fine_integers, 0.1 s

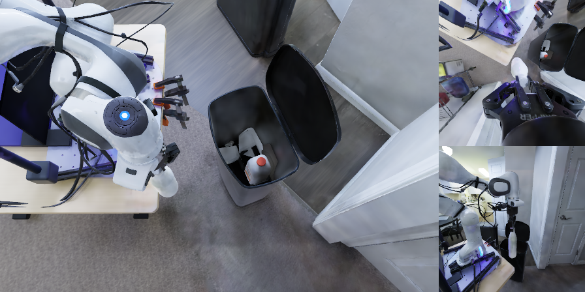R 179 -279 301, -2 -1 -100, 88 47 -2, 26. Camera 336 -501 1206, 0 30 -96, 100 -1 0
17882,-27921,30092,-16093,-26829,239,2558

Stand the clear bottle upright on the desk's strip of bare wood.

13464,-28161,30190,-17497,-26026,253,34
